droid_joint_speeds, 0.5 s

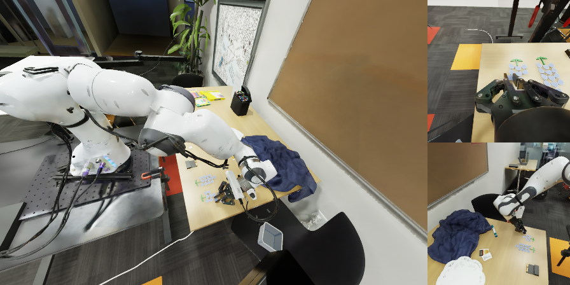R joints -38 83 19 -57 -35 92 -8, 435 -301 26, -71 6 -70, 9 100 0, 21. Camera 250 -507 754, 33 61 -73, 92 -37 10

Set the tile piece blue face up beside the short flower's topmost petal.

[0.00, 0.01, 0.00, 0.00, 0.00, 0.00, 0.00, 1.00]
